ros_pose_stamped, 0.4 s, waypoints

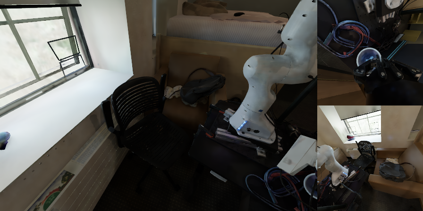R -269 195 146, -41 -53 -74, -22 -73 65, 10. Camera 117 689 620, 43 -63 -64, -82 -58 2
pose: {position: {x: -0.2686, y: 0.1949, z: 0.1460}, orientation: {x: 0.915, y: -0.178, z: -0.161, w: 0.323}}
gripper: {position: 0.0096}

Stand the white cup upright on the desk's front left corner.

pose: {position: {x: -0.2301, y: 0.2098, z: 0.1513}, orientation: {x: 0.893, y: -0.292, z: -0.093, w: 0.329}}
gripper: {position: 0.0004}
